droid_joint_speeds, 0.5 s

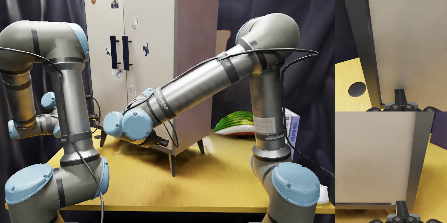R joints -2 -102 -109 -101 45 143, 333 -2 183, 69 -52 -50, -60 -80 0, 0. L joints -59 -109 -126 8 45 38, 648 366 185, 77 -39 -50, -45 -89 1, 0. Camera -558 -3 582, 96 -1 -28, -1 -100 1

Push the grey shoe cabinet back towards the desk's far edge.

[0.00, 0.00, 0.00, 0.00, 0.00, 0.00, 1.00, 0.03, 0.01, -0.03, 0.00, -0.01, 0.03, 1.00]
